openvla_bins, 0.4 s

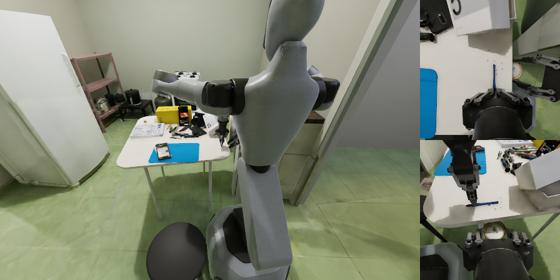R 134 38 1140, -71 58 40, 2 -55 83, 57. L 80 29 1074, -1 84 55, 99 -7 13, 7. Camera 629, 0 -83 -55

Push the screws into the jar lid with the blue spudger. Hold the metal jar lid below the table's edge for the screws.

128 128 128 128 128 128 129 147 126 129 128 128 128 0
